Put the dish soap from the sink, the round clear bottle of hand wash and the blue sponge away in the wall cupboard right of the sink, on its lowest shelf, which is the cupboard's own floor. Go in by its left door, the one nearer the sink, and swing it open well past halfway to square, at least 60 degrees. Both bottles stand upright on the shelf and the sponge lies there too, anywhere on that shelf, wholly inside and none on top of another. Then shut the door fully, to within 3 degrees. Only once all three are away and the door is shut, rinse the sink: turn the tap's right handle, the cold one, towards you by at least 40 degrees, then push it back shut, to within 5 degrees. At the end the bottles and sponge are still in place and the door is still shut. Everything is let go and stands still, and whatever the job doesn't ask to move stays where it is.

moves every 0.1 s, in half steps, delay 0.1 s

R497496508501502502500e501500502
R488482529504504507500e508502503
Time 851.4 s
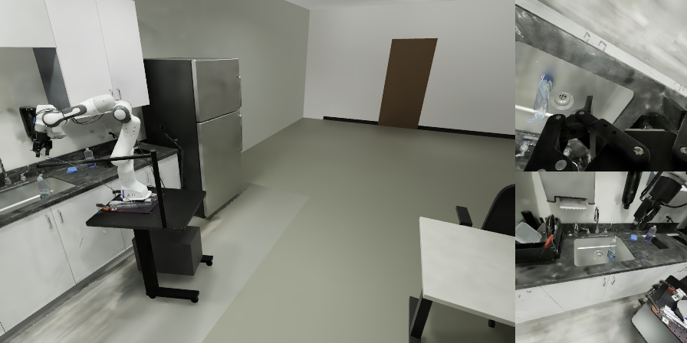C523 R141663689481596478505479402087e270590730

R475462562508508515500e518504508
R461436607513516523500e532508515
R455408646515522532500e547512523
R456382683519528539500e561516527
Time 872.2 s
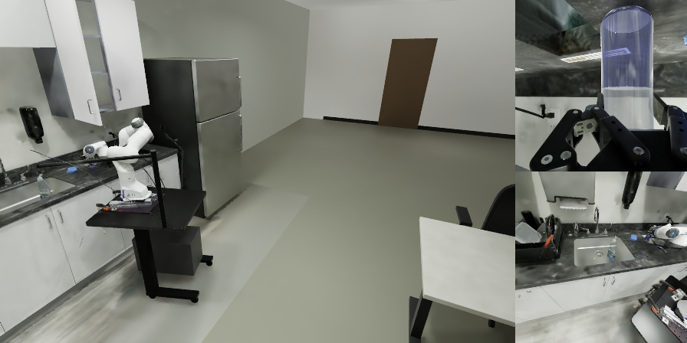C523 R120715844447544573419499442062e266645808

R546418513e554450471
R539432505
R527456495506498498490
R518472487505498496490
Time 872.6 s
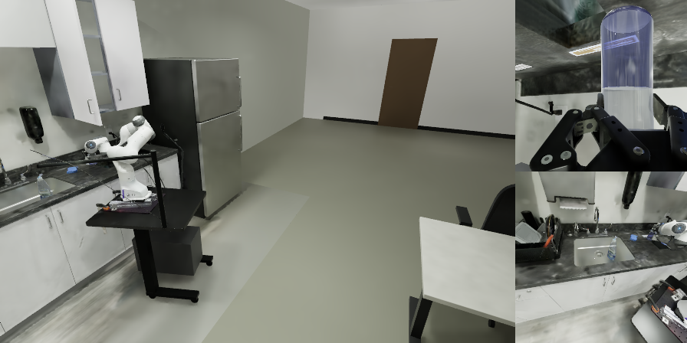C523 R124708848449545573418498443062e269641806

R512476487
R511474488
R512476492
R513482499
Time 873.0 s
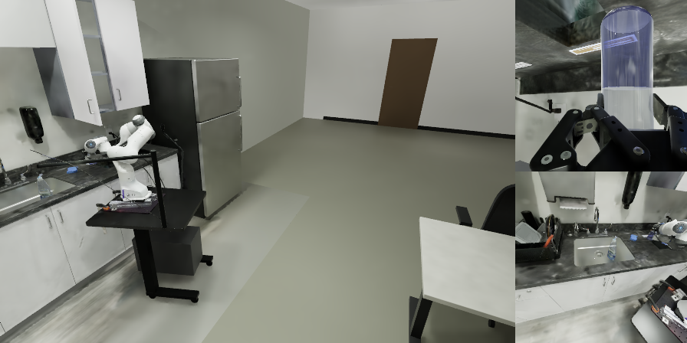C523 R125706846448545573418498442062e270639805

R510492502
R507498502
hold
hold
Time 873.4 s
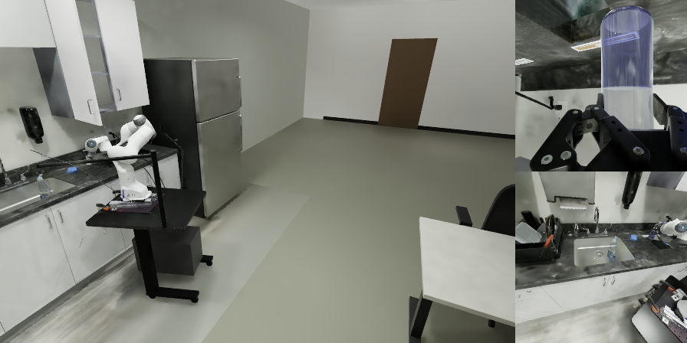C523 R126705846448544573418500442062e272639805

hold
R496500501
R496500501
R496502501
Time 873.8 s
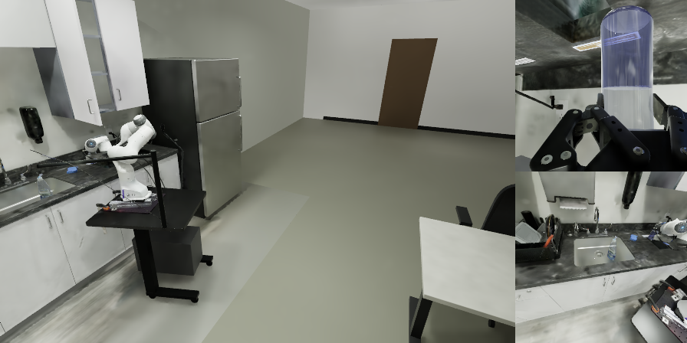C523 R126705846449544574418500443062e272639805

R496502501
R496502501
R494502500
R494502500
R496502501
R496502501
R497502503
R498502504
R498502504
hold
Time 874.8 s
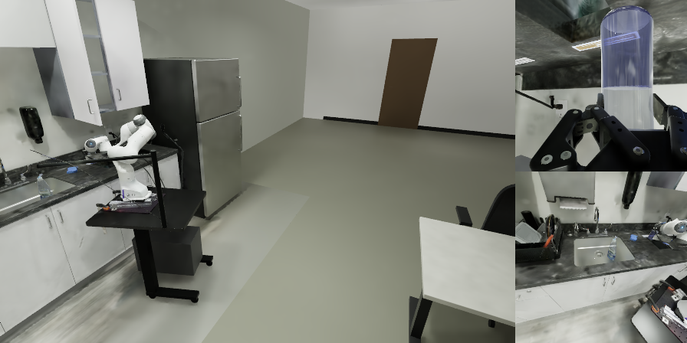C523 R126705846449544574418500443062e272639805

R508490506
R518476508498502501490
R544448517499502498490
R568424526499504498490
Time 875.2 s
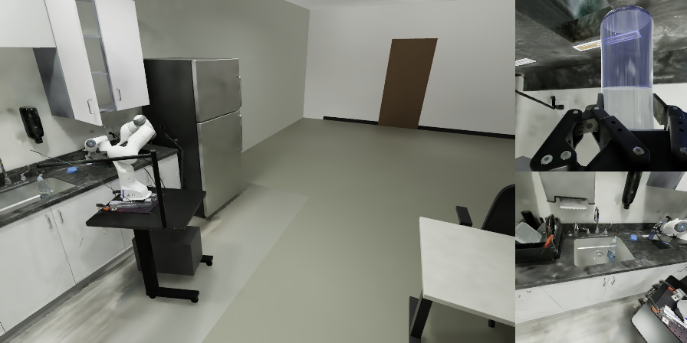C523 R127703847450545574417499444062e274638804

R604402539502500499490
R628396542
R645400543502490499490
R651404538503486497490
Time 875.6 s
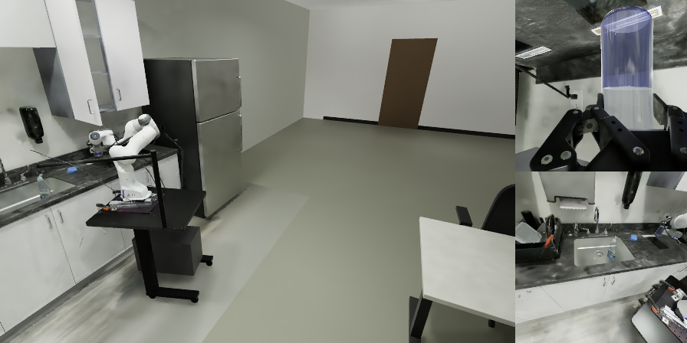C523 R141687857451545575416498446062e288636797

R634392525504486499490
R615378513504486499490
R584358495504488499490
R562348485504490499490
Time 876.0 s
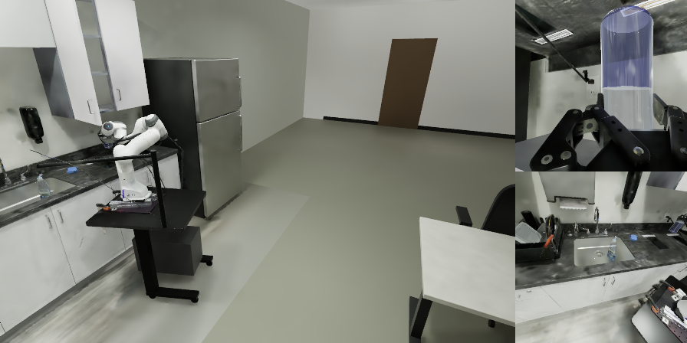C523 R161668864448544573418498442062e304633783

R541340477504494499490
R531338478504494499490
R521336479504496499490
R518334484
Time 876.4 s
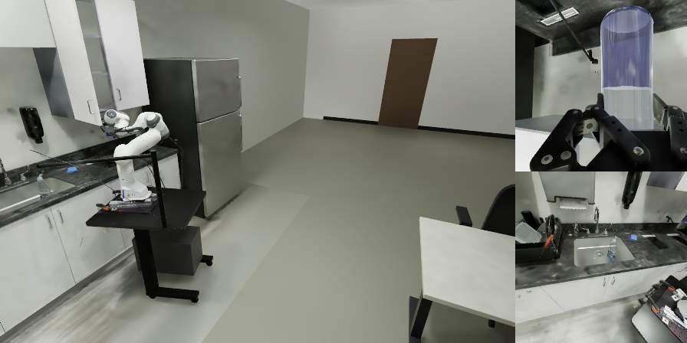C523 R168642862446543572419497441062e310628774

R517334485505500496490
R516336488505504496490
R513336491505504496490
R512334492505504496490
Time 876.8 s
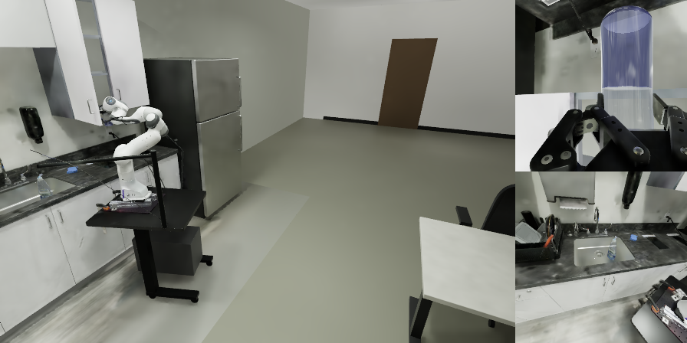C523 R172616860445541573419497441062e310624769

R495344507505502496490e451440490
R479354521e435436502
R449384551
R425408572503500495490
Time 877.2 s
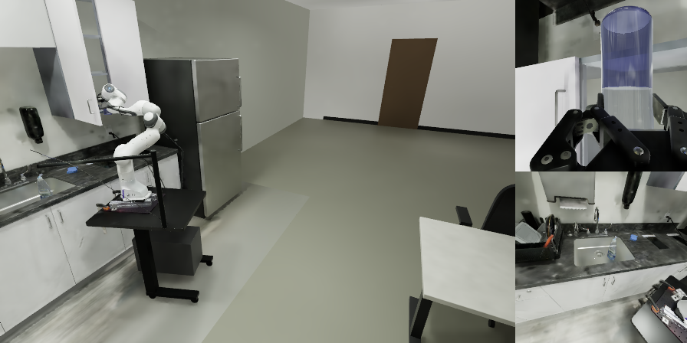C523 R174596861445541573419497442062e306620769

R400442596503498495490
R385466612503498495490
R380480621503496495490
R380482621506496498490
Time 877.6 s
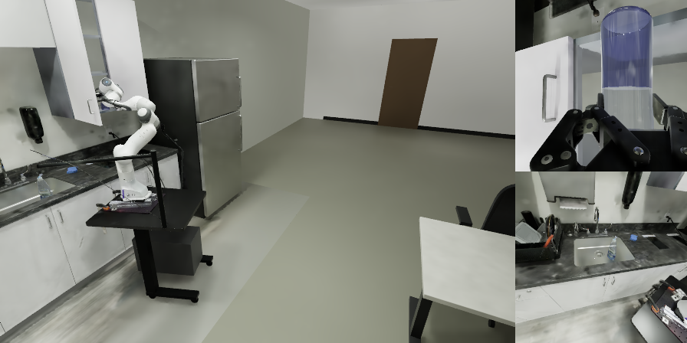C523 R160591876446544571420497441062e289615779

R383476622508494501490
R389470619510494502490
R393466618510496502490
R396462618510496502490
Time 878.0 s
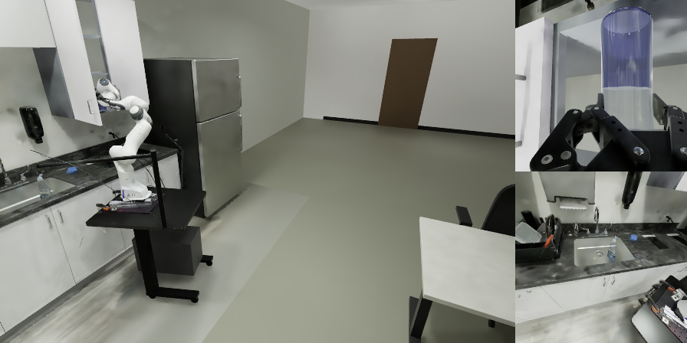C523 R144595894444546569421498438062e269616790

R405460607510496502490
R413466598508496503490
R432474584505498503490
R447480573
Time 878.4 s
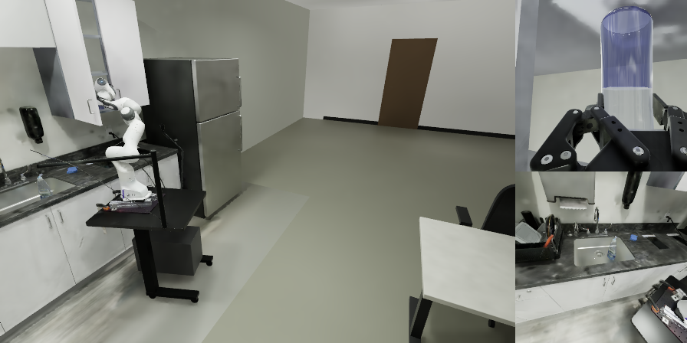C523 R130595908443545568423499436062e249621796

R468490552
R485498534
R499506520
R503512513
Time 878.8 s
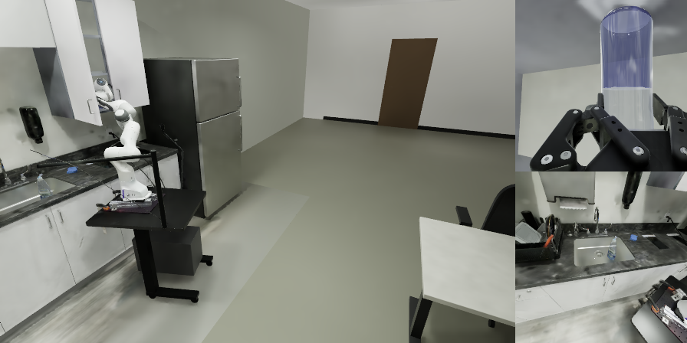C523 R125596914442545568423498436062e238625798

R505512512
R505512512
R505512512
R505512512
R505512512
R505512512
R505512512
R505512512
R505510512503502497526
R505510512503502497526
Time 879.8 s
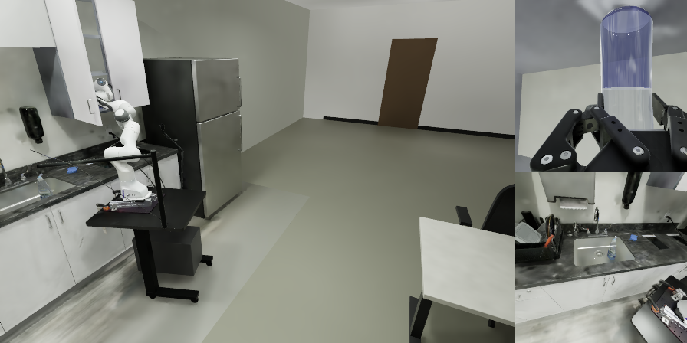C523 R125596914442545568423498436062e237626798

R505510512503502497526
R505502509504502499519
R503484500507502499510
R502470493508502501500
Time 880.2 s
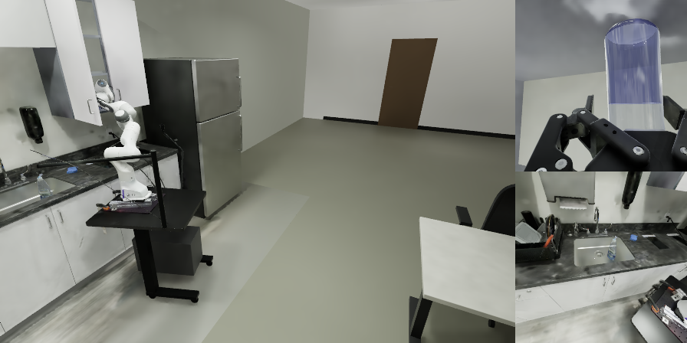C523 R126601916443547567423498436088e238627798

R513470478507502502500
R523474466
R552484438
R575492415
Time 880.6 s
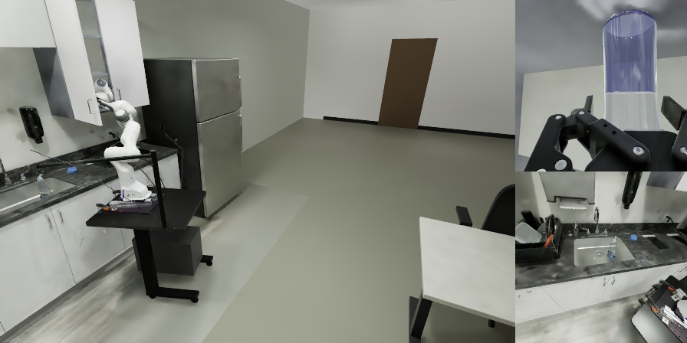C523 R127596913442544569423499436088e244624797

R601504384
R614520360
R619540342495502494500
R617560333493502492500
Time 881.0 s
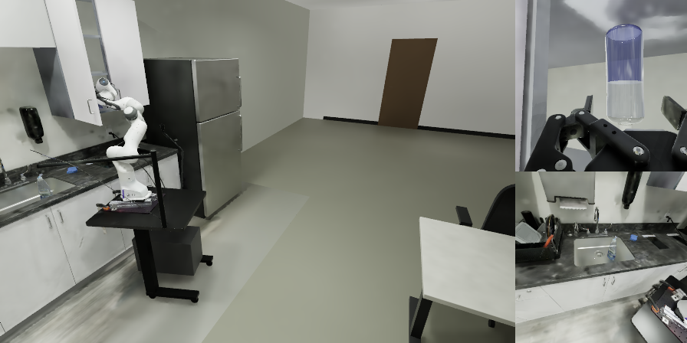C523 R142592898442542570423500436088e265617791

R604586334492498494500
R593604336492494497500
R566632351493488501500
R546648361495480504500
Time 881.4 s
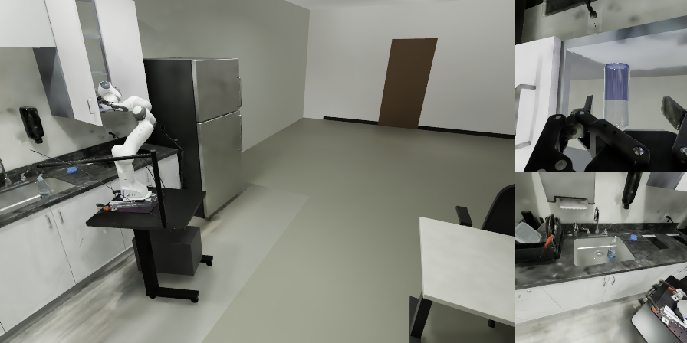C523 R156604877444546569423503436088e288614780

R519662382498474510500
R499668397501468513500
R486670408499466514500
R480668417499466514500
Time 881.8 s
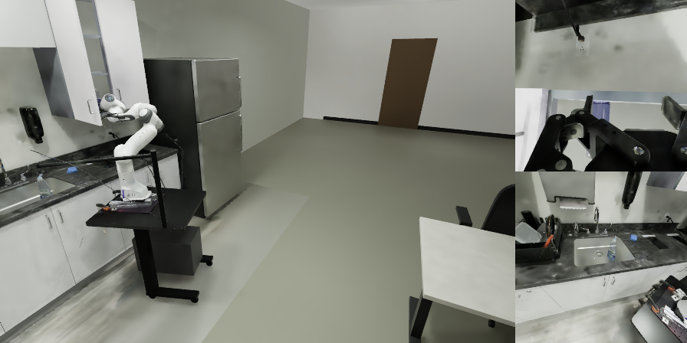C523 R157630864436545563432504427088e300620775

R472662420498470515500
R468656421496474514500
R454650421495480512500e508572552
R440646423495486510500e496582565
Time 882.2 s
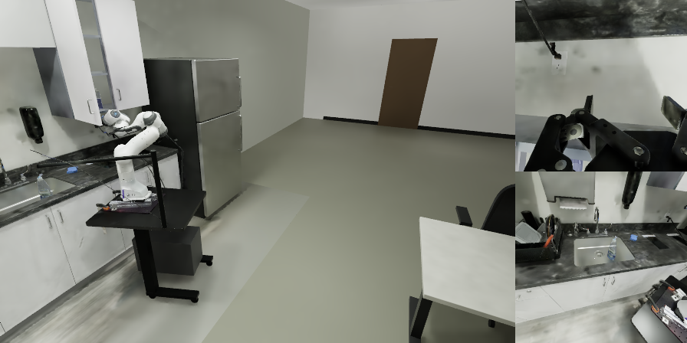C523 R153657855428543554441504419088e304628780

R424638423494494508500
R415632425492500507500
R404624430490512504500
R397618431489522502500
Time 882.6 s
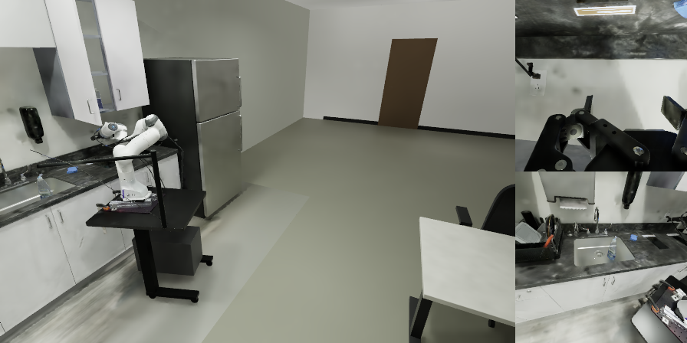C523 R142680844427544552443504418088e298636791

R385608430486530499500
R378602429485536495500
R373594428481540490500
R370590431479542489500
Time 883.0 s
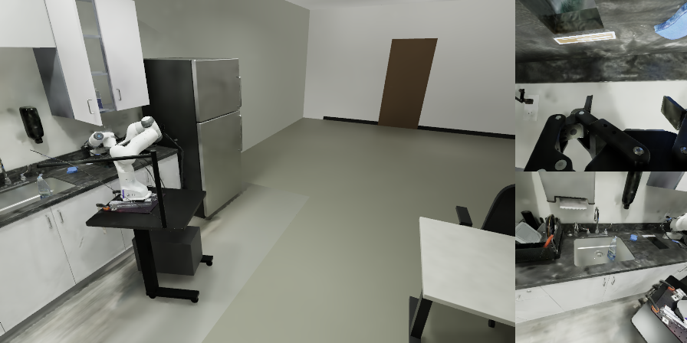C523 R125699831438551559432502427088e279642802

R368586432473542484500
R367584433469542480500
R372576437463538476500
R376570438460536476500
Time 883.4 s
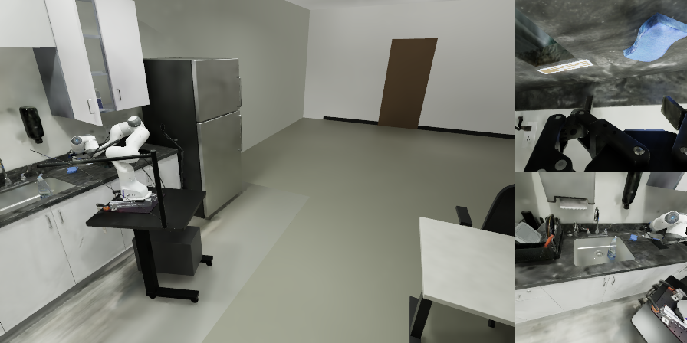C523 R106711818455565562420501440088e250644808

R417550464467526484500
R454536487478518490500
R488524505486512496500
R506518513489510496500
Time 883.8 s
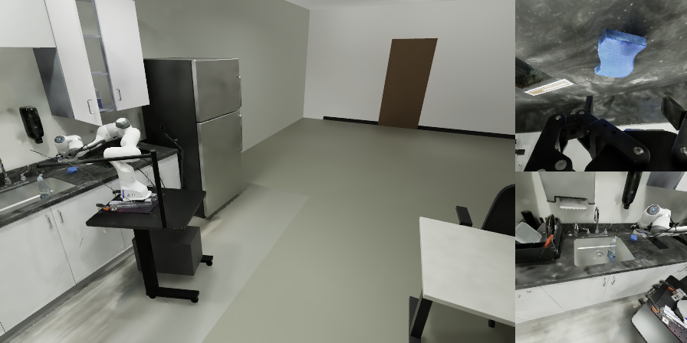C523 R094716812464573558415501447088e231647806

R511512509490508498500
R510508505493506498500
R507504502494504500500
R504500499
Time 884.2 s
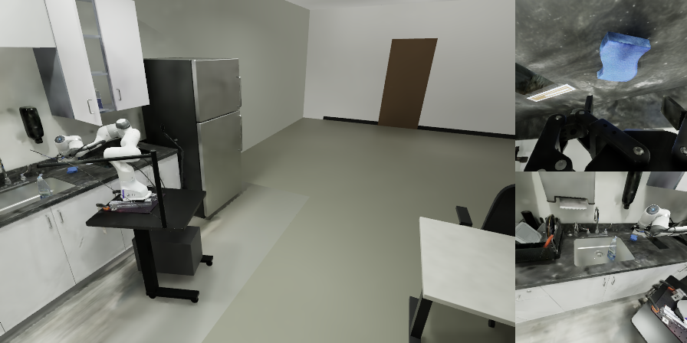C523 R095718814466575557414500449088e231648807

R503496497
R502496499
R502496499
hold
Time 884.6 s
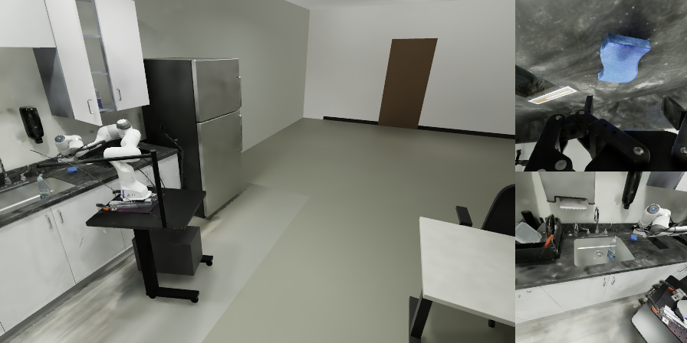C523 R095718814466576556413499450088e231649807

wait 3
R498514504
R494526508
R486554518502502499500
R475578530502504499500
R464594537
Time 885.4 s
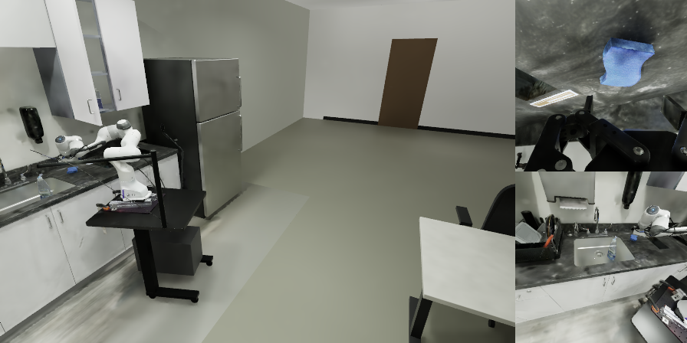C523 R097723816469577556413500451088e231652807

R451600538501504504500
R450590534501502507500
R450576531501500507500
R456552526502500509500
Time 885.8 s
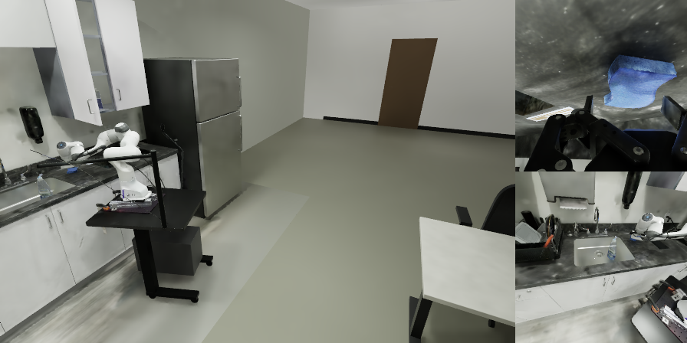C523 R094737820471577556412502453088e227658807

R460534522502498509500
R466516516504498507500
R470506511504498507500
R473500508505498506478
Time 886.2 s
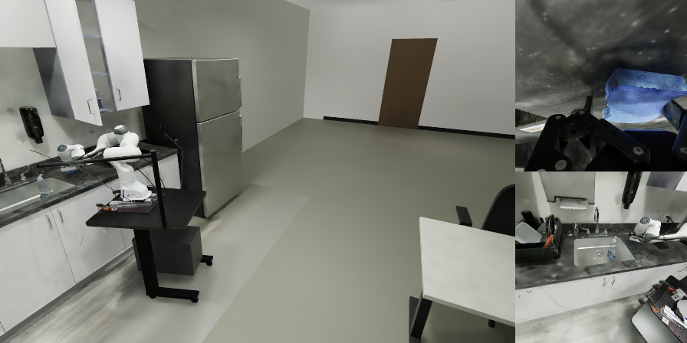C523 R093742822471578556411501454088e225662807

R474498507505496506478
R476500506505496506475
R477500507505496506484e485482492
R483500507504498505485e485480492
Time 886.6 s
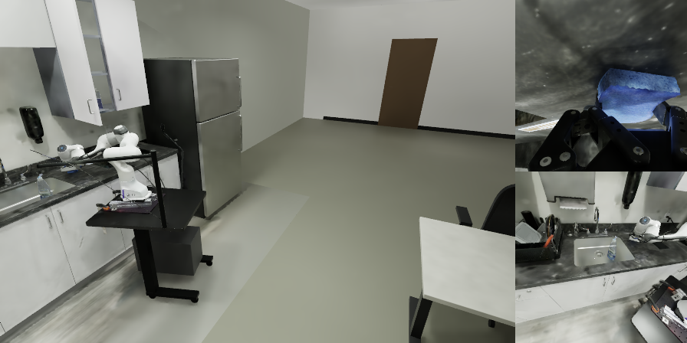C523 R091741822470577556412500453059e224662807

R490502506503500503492
R495502504504502502476
R500504503501502502476
R503504500500502500460
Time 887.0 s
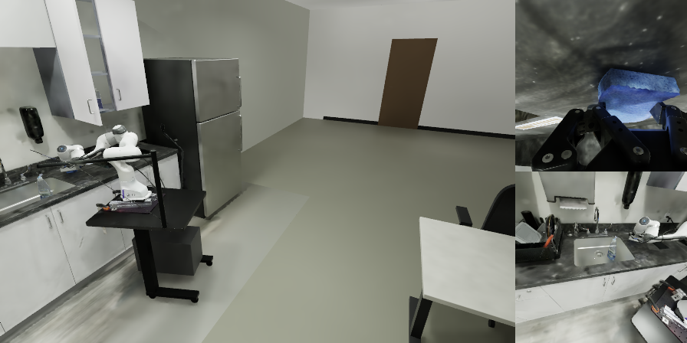C523 R089741823468576557412499452059e223661806

R504504502500500500460
R506504500500500500460
R504504499
R506504498
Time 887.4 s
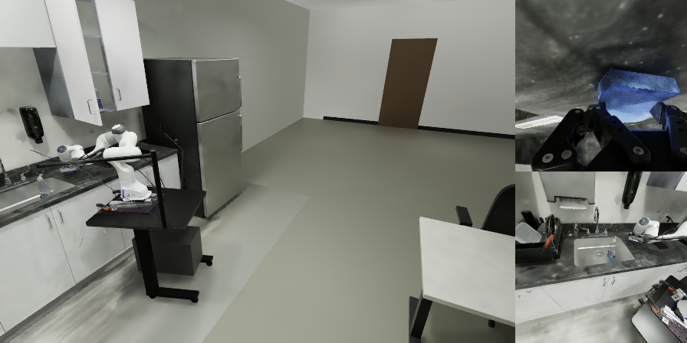C523 R089741824468575558412499452059e223660806

R506504498
R506504498
R506504498
R506504498
R506504498
R506504498
R506504498
R506504498
R506504498
R506504498
R506504498
R506504498
R509488498
R511470501
R535444512
R555418523
R553422520
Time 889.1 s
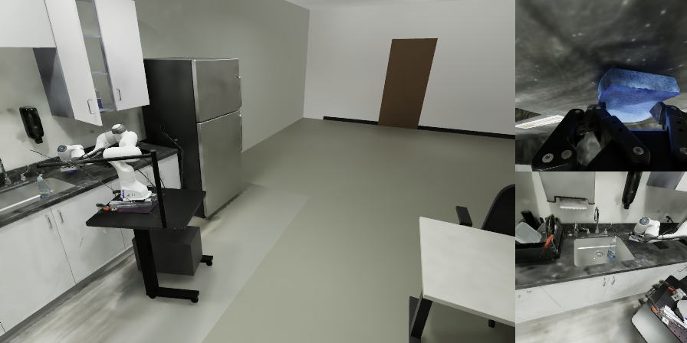C523 R090739825468576557412499453059e224658806

R542438511
R527460497
R514474488500494497490
R507478486
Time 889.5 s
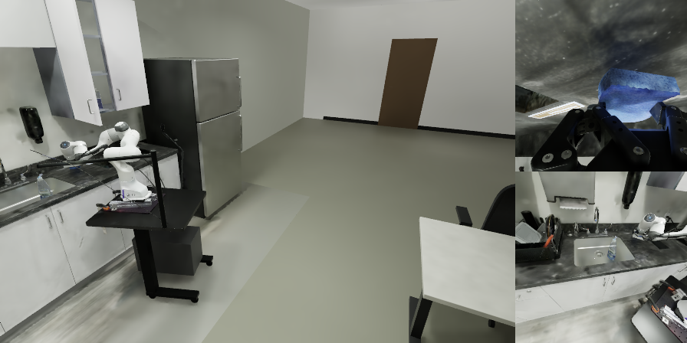C523 R095734828469575558411499454059e229654807

R505476490
R506478495
R508484501
R508492503
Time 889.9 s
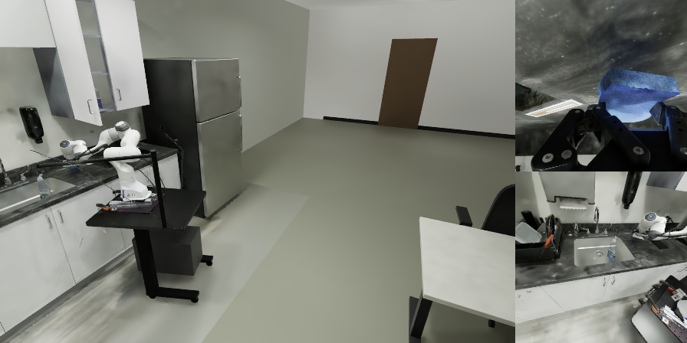C523 R095731826467576557412498452059e230654808

R507498502
hold
hold
hold
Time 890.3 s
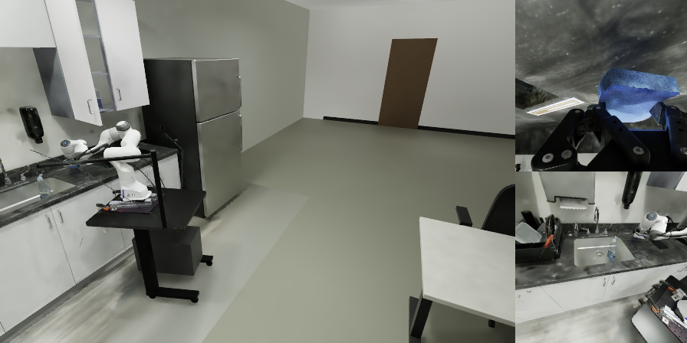C523 R096731826468576557413499452059e231653808

hold
hold
hold
R508490506
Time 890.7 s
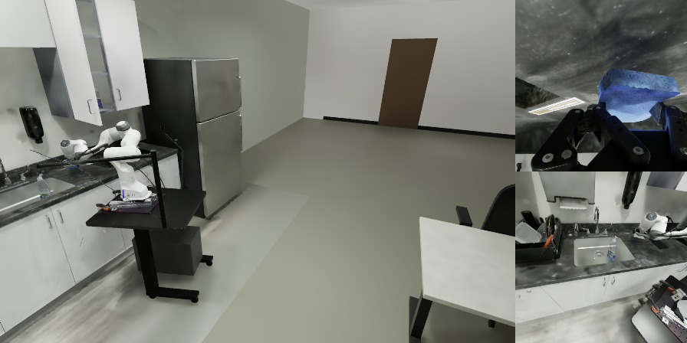C523 R096731827468576557412499452058e233653808

R519478513501496502490
R547452526503492503490
R573432537504488502490
R605414549505484503490
R627404553505480506490
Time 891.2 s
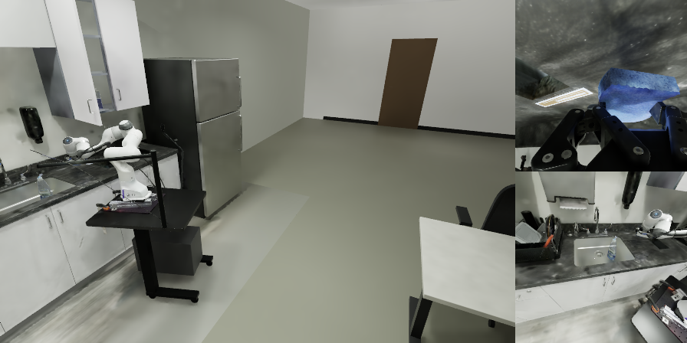C523 R103722832467575558414500450058e243650809

R644408552507478508490
R654414548507480508490
R660428543507480508490
R659436538507482508490
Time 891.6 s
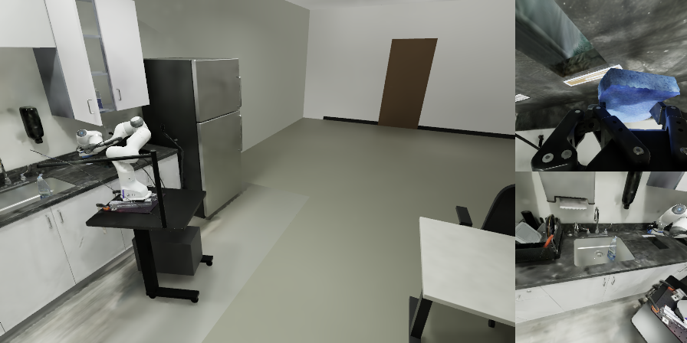C523 R125708843460572557418500443058e268643806

R658442534508482509490
R658442531508484509490
R647422525505480509490
R635400520504478507490
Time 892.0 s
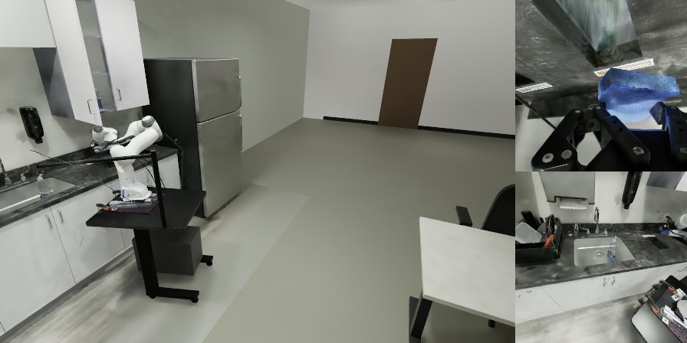C523 R147701849456569558421501439058e291640797

R607368510502474509490
R583346504501472507490
R553328493501470507490
R532318488500468506490
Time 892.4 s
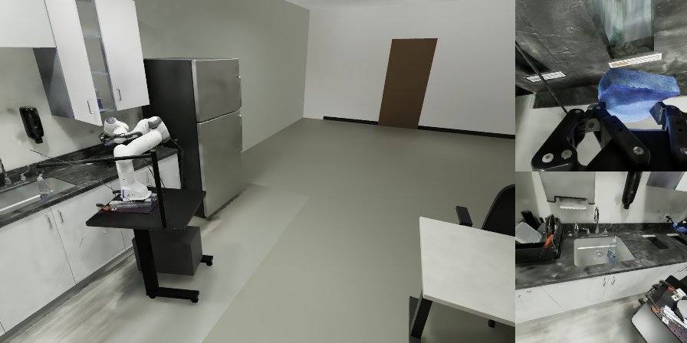C523 R167680852450570552429501430058e309637781

R514312485500468506490
R505310490498470504490e505504496
R500310494497470503490e489500512
R500310497497470503490
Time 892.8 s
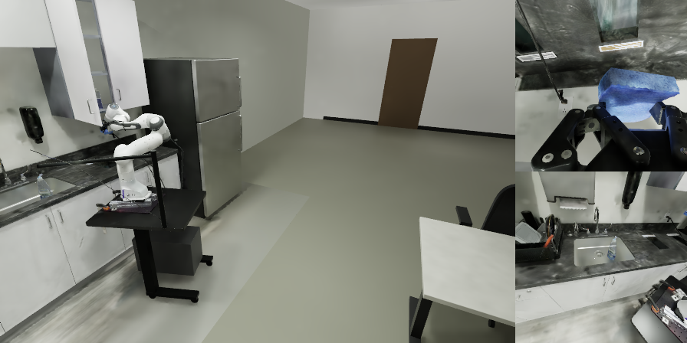C523 R169657848444571544439501421058e313635776

R490310501496470501490
R483310505496470501490
R459328517496472501490
R439346530497476500490
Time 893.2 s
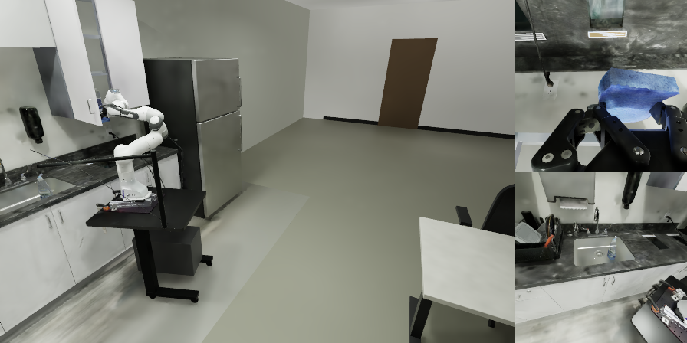C523 R168627843439573532453500412058e306631780

R405384549497480500490
R380412563499484498490
R362446576499490498490
R356470587
